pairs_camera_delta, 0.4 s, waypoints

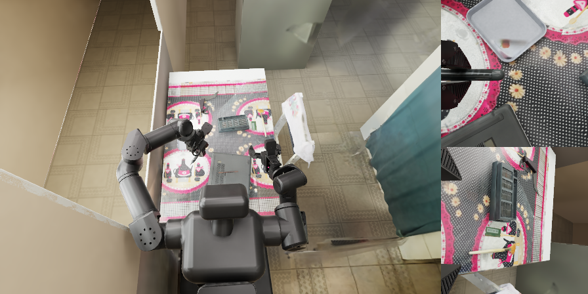R 219 -15 1302, -15 -46 87, 98 -18 8, 108. L -121 34 1354, -8 31 95, 82 56 -11, 17. Camera 1301, -1 -46 -89

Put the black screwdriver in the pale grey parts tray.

L: position x=-53 y=-67 z=+41 rotation rx=+4.3 ry=+6.5 rz=+23.8 grip=-17
